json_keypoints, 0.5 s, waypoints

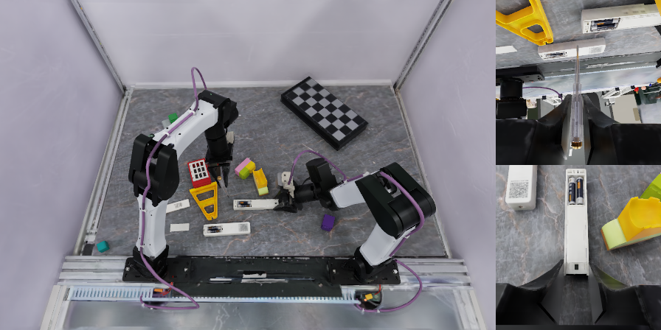R 215 -55 22, -1 90 -43, 100 1 0, 29. L 235 109 143, -42 -12 -90, 2 -99 12, 13. Camera -161 7 953, 49 3 -87, 1 -100 -3
{"right": {"points": [216.0, -163.0, 73.8, 190.1, -55.1, 21.8, 239.0, -54.4, 21.9]}, "left": {"points": [284.9, 123.0, 250.7, 235.1, 92.2, 144.7, 234.6, 125.2, 140.6]}}

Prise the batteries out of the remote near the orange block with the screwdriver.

{"right": {"points": [211.7, -169.3, 73.8, 191.0, -62.3, 20.1, 228.8, -62.0, 19.5]}, "left": {"points": [283.7, 123.5, 251.3, 232.0, 100.3, 145.1, 231.6, 120.1, 142.8]}}
